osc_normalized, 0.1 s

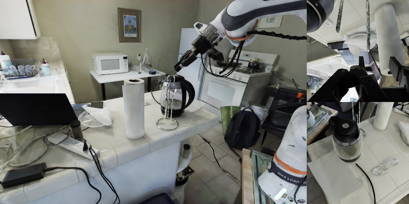R 527 11 321, 59 31 -75, -47 88 -1, 45. Camera 275 674 468, 45 -79 -42, -86 -50 3

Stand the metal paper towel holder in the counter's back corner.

[-0.009, -0.017, -0.004, -0.008, 0.005, 0.011, -0.04]
